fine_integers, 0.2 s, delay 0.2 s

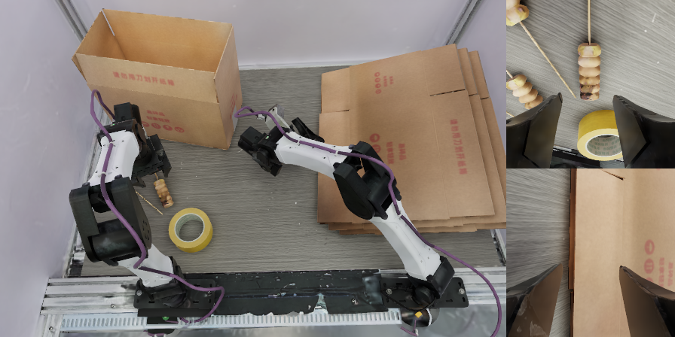R 404 -60 73, 71 -57 -42, -5 -63 78, 63. L 298 383 95, 24 13 -96, 45 -89 -1, 56. Camera -148 64 963, 47 4 -88, 0 -100 -5
40447,-6019,7349,20911,3690,8996,6302,29827,38278,9472,-29622,-7057,-4015,5561

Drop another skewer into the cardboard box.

40448,-6022,7352,20892,3688,9004,6309,29354,38078,9436,-29704,-7026,-3692,5556
